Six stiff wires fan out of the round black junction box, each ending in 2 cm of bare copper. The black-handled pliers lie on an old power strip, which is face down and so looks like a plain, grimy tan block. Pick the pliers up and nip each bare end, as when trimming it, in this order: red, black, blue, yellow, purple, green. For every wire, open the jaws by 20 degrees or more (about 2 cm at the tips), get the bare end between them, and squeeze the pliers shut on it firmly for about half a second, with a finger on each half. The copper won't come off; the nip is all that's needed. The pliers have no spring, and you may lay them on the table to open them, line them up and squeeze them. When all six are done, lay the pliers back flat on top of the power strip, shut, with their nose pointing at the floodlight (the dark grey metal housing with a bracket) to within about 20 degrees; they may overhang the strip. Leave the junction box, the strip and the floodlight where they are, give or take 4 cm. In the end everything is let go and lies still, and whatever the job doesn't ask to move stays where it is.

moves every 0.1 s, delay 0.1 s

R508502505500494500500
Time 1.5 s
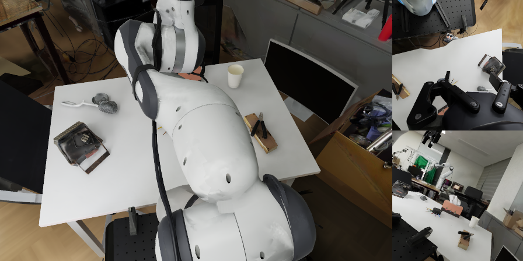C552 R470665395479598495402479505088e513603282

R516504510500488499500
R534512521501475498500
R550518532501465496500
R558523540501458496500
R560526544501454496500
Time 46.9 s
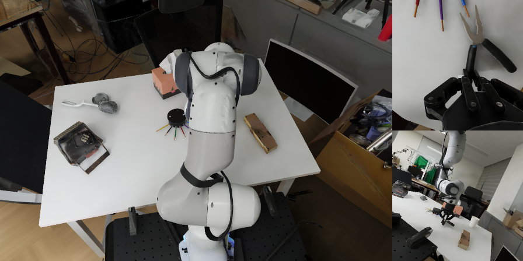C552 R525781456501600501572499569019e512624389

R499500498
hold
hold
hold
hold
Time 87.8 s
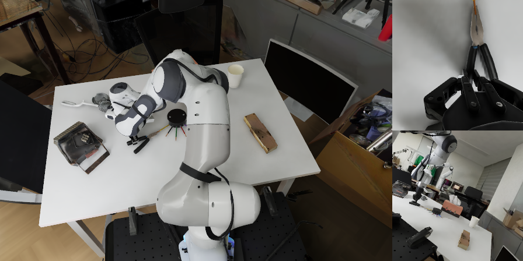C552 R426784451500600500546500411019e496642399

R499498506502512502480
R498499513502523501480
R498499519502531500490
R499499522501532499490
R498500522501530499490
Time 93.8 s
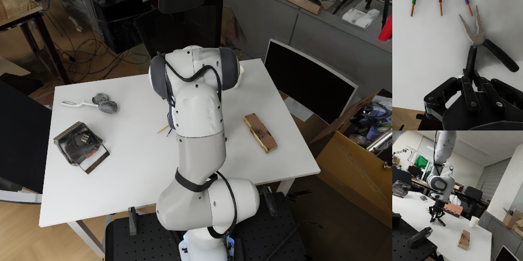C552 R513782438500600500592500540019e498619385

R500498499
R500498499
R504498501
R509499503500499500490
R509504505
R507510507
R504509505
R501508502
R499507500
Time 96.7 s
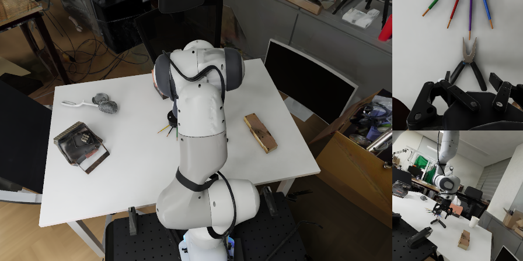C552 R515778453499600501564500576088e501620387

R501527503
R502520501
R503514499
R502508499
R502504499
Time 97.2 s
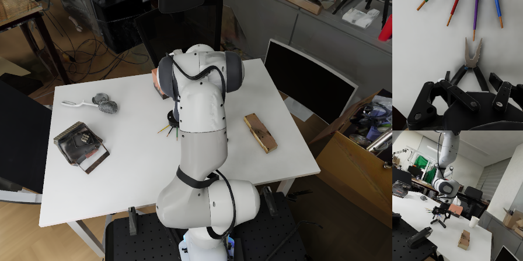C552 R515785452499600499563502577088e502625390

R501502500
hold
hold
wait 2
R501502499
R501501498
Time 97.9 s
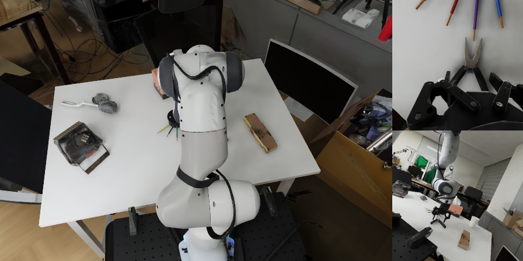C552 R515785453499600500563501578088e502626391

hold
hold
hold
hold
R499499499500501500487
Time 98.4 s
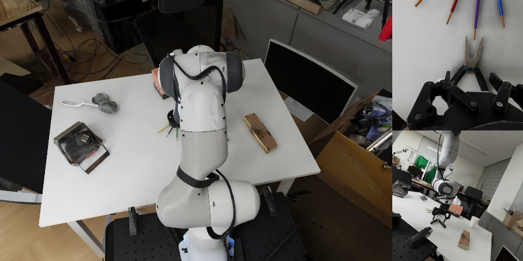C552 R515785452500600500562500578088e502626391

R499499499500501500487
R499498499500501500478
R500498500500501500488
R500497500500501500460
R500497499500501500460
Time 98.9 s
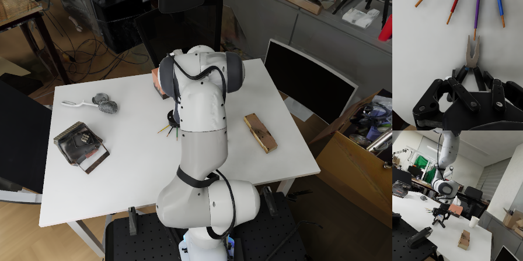C552 R515785452500600500563500578063e502626391

R500497499500501500460
R500497499500500500460
R500497499500500500460
R500497499500500500460
R500497499500500500460
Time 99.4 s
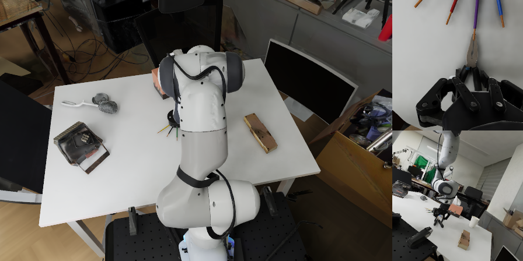C552 R515785452500600500563500578051e502626391

R500497499
R500497499
R500497499
R500497500500500500519
R500497500500500500519
R500488500500500500519
R500480498500500500513
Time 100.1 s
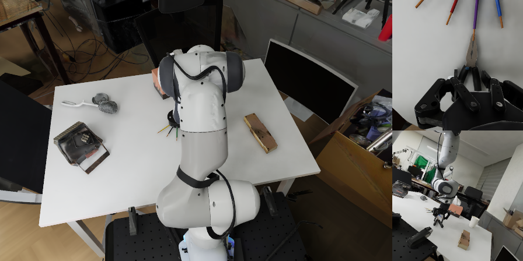C552 R515784452500600500563500578067e502624389

R500475497
R500474496
R509482495498495499482
R518490495498489499482
R527500494497484499469
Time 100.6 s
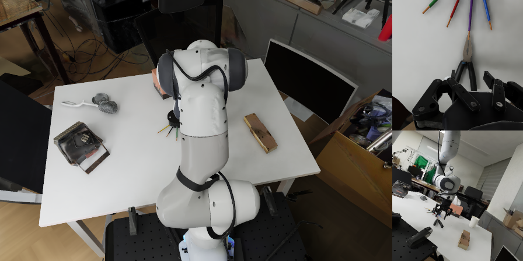C552 R517775453500600502561498579057e504619385

R533506493497480500479
R530510494497482500488
R523512496498485501500
R512513499498489501500
R505514501498493502500
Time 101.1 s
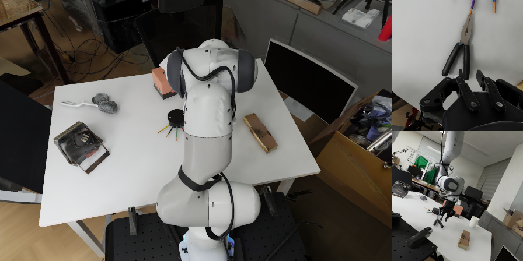C552 R528775450501600501546498589037e509618385

R501518503498495501500
R499522504499496501500
R499527506499497501500
R500530509499497501500
R500528508500497501500
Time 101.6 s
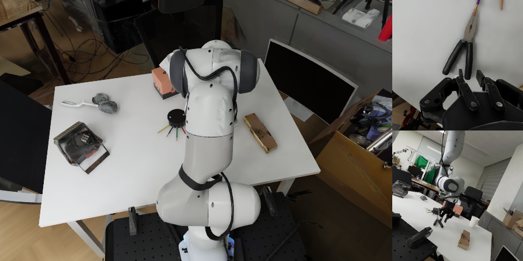C552 R527778449501600500545500590037e510619386

R499524507
R499520506
R500516507
R500514508
R501513508
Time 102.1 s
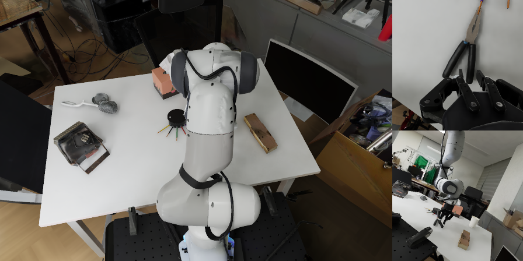C552 R527781449501600500544500590037e510622388

R501513508
R501513508
R501512507
R501510505
R500506503
R499502502
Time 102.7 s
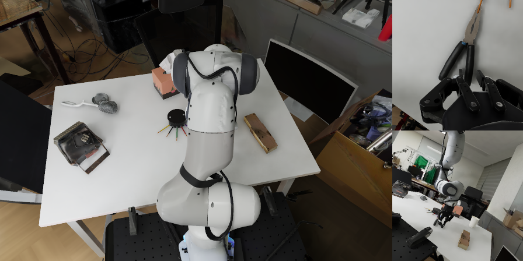C552 R527784451500600500542500591037e511624390

R498498501
R499497500
R499496499
R499497498
R499497498
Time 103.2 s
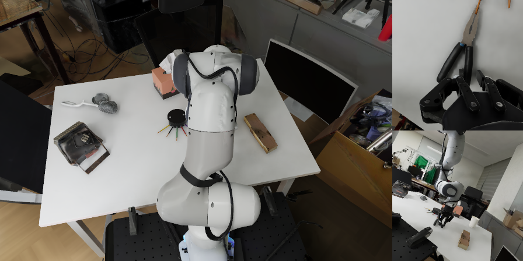C552 R527784451500600500542500591037e511625390

R499497498
R499497498
R499497498
R499497497
R499497497
R499498497
R499499497
R500499498
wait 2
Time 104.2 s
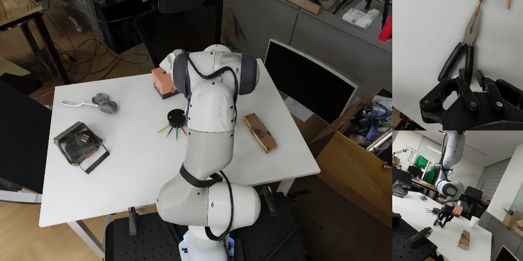C552 R527784451500600500542500591037e511624390

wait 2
R500500498499500500491
R499500497499501500491
R499501497499501500484
R499500497500501500492
R500500498500501500473
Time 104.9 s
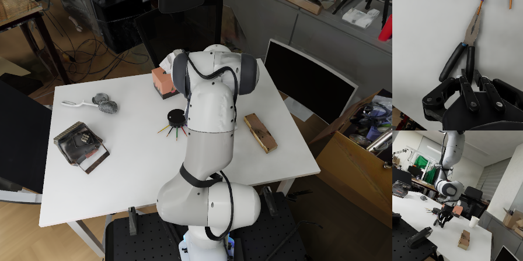C552 R526784450500600500542500591019e511624390

R500500499500500500480
R502500503501494499480
R503500507503488498480
R504500515503477498490
R504500521502468499490
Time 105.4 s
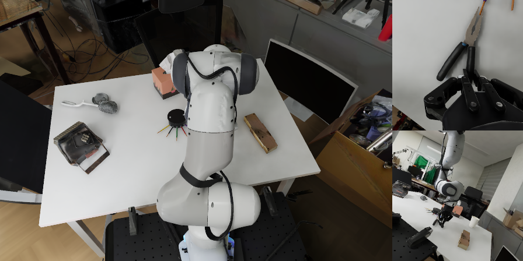C552 R527784451500600501537499593019e511624390

R504501523502467499490
R504502524501470500490
R505504519500480500490
R504505514500488501490
R503497509498493501490
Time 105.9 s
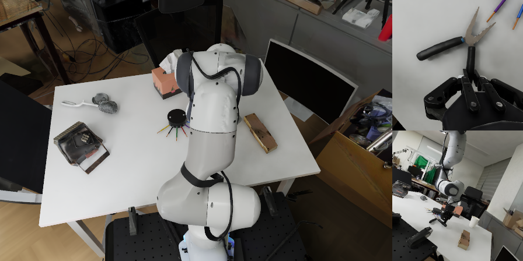C552 R527782456501600503504497600019e513624389

R502489506496496501490
R498487502497500500490
R494486500498503500490
R485486490499511500490
R475487481499519500490
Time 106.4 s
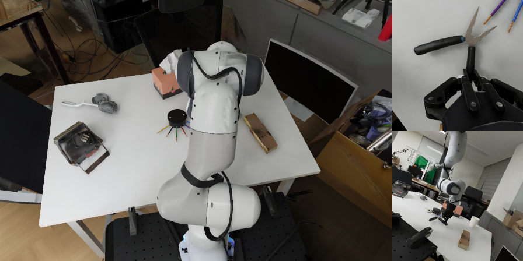C552 R526779457500600501504499600019e513622388

R462489469499529500490
R453490462499537499490
R446491456500545498490
R442492452501550498490
R442494451501551498490
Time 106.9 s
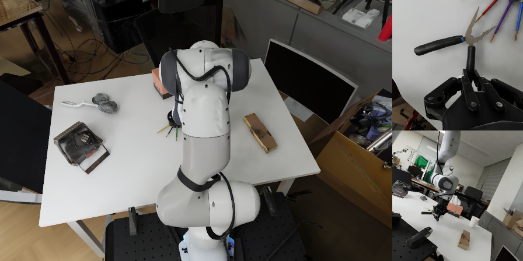C552 R508777443499600498548502588019e501617383

R444496451502551498490
R453499459502544498490
R461501467502538498490
R474502479502527499490
R484502489502520499490
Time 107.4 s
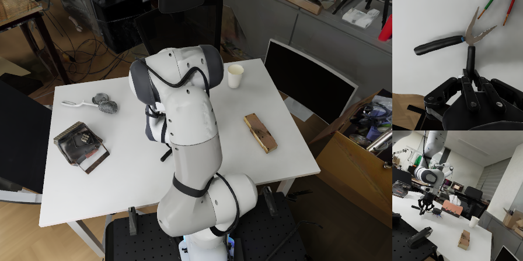C552 R488779425500600497585501553019e487614378

R493504499503512499490e492504501
R497508504503508500490
R499507507503505500490
R499507507502503500490
R500506508
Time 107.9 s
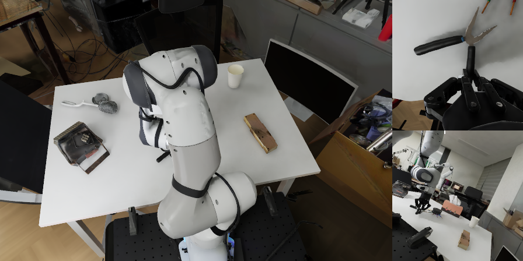C552 R486780423500600498589501545019e485614377

R500505509
R500504509
R500504509
R500504509
R499504507
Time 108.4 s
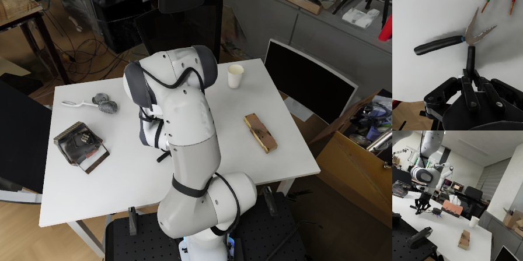C552 R486780423500600499590501545019e485615378

R499503505
R499502503
hold
hold
hold
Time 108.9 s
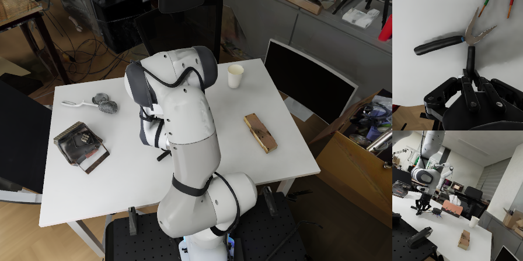C552 R486781425500600500590500543019e485616379

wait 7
R503499501500492500490
R506499504500485500490
R509499507500479500490
R512500508500476500490
R512500509500474500490
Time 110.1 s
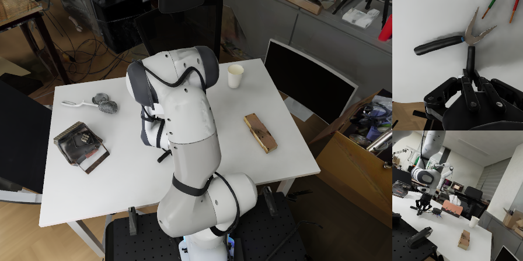C552 R488781426500600500583500556019e487616380

R511500510500473500490
R507506510500480500490
R503512510500487500490
R500511506500492500490
R500509502499494500490
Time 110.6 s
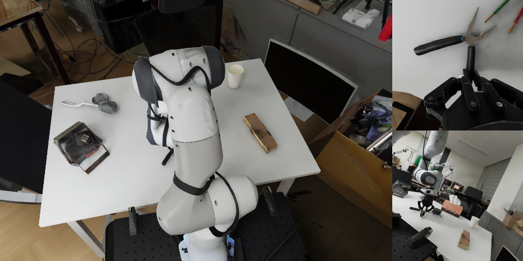C552 R490782429500600500570499571019e489617381

R500507501499496500490
R501504501500496500490
R499503499502502498490
R497503496504507496490
R493504491503517496490
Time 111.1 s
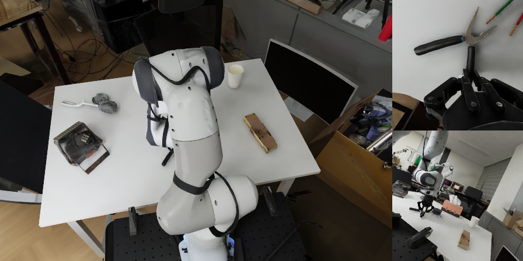C552 R490783430501600502571498570019e488618381

R489504485502525497490
R489503485501526498490
R491503486500524498490
R497502490498516500490
R501502493497510503490
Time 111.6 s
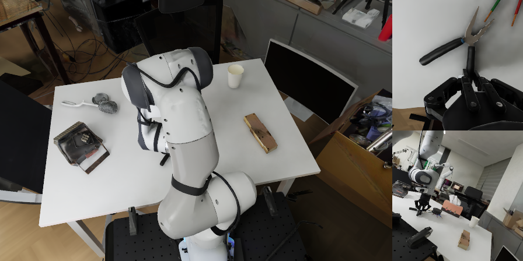C552 R485783426503600503587496550019e483618380

R504502495496505503490
R504502496497503503490
R502501497497502502490
R499501497498500502490
R497501497498500502490
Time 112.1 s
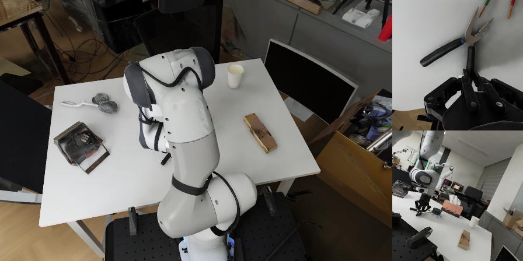C552 R486783425502600502590498544019e484618380

R497501497
R498500498
hold
hold
hold
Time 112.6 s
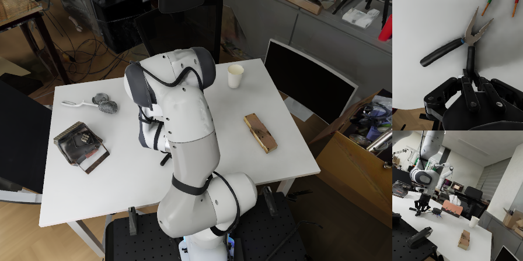C552 R485784425500600500590500544019e484618381

hold
hold
hold
R500499500500500500516
R500499500500500500516
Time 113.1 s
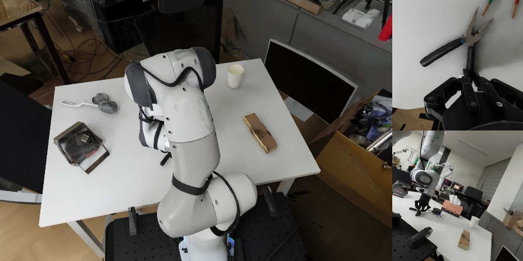C552 R485784425500600500590500544019e484618380

R501491498500500500516
R501484496500500500509
R502477495
R503473494
R498478499499507499519
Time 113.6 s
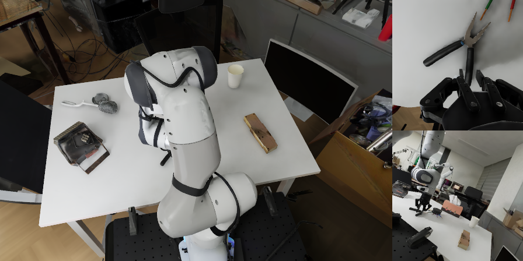C552 R485780426499600500590501544035e485616378

R492485505499514498519
R486493509499521498535
R483500513500526498525
R481505515500528498532
R483508517500530498522e460517496
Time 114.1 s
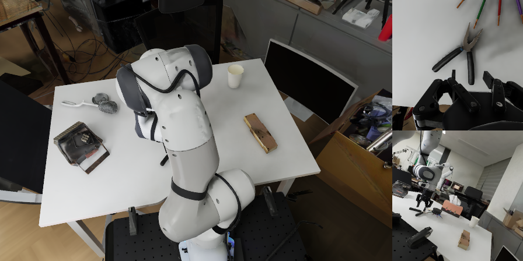C552 R480774428498600500596502527070e481612373

R488512516500525497513e459520497
R492514515500520496500
R496523512500513495500
R500530509500508495500
R504532508500505496500e470532512
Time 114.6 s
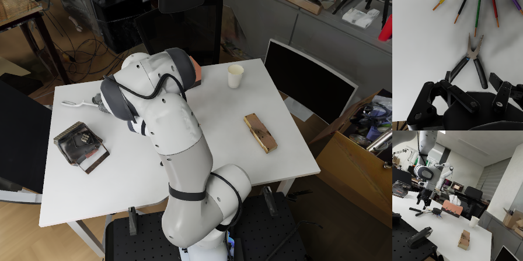C552 R474776432497600499600503503088e472616372

R505532508500504496500e470533511
R507526506501502496500
R510520505501500496500
R511513504501500496500
R511509505501500496500e487512500
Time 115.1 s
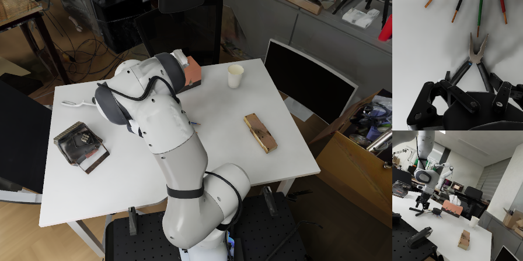C552 R474783432497600498600503499088e467622374

R509506505502500496500e488510499
R509506505502499496500
R508506504501499496500
R509506504501499496500
R508506504501500497500
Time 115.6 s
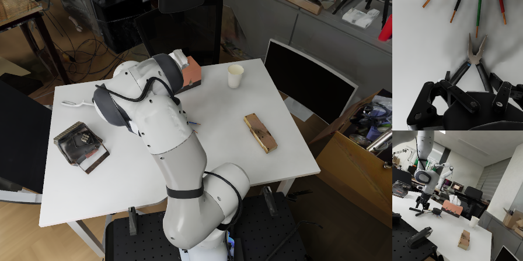C552 R474784432498600499600502499088e465623374

R505505502
R503503502
R501500502
R500499502
R500498501
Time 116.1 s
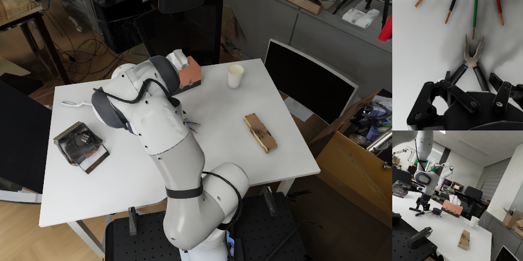C552 R476786433500600499600500499088e464625375

R500498500
hold
R500498499
R500499498
R500499498
R499499498
R499499498
R499499498500500500487
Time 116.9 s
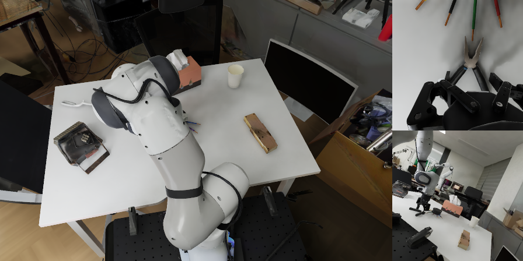C552 R476785434500600500600500499088e464625375

R499499498500500500487
R499498498500500500478
R500498498500500500488
R500498498500500500460e492501493
R499497498500500500460e490501492
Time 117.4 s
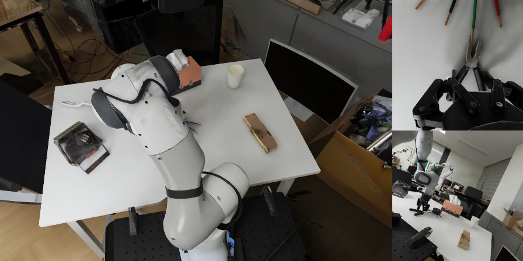C552 R476785433500600500600500499063e463625374

R499497499500499500460
R499499499499499501460
R500500500498500501460
R502501501498500501460
R501501501499500501460
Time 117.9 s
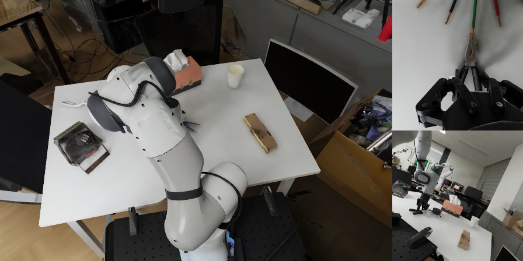C552 R476784433500600500600500499052e461625373

hold
R499501501
R499501501
R499501501500500500519
R499500501500500500519
